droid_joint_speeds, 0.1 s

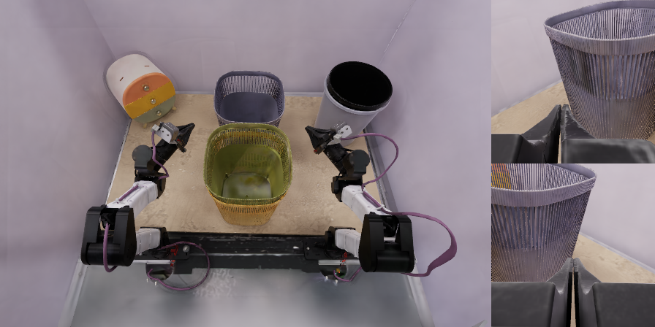R joints -2 67 24 60 -38 2, 351 -210 262, 79 58 21, 56 -81 15, 0. L joints -2 70 26 60 34 1, 362 193 262, 78 -59 21, -57 -80 -16, 0. Camera -163 13 952, 48 -1 -88, 0 -100 1

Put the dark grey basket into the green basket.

[-0.04, 0.16, 0.02, 0.16, -0.03, 0.02, 1.00, 0.03, 0.17, 0.03, 0.18, 0.05, -0.01, 1.00]
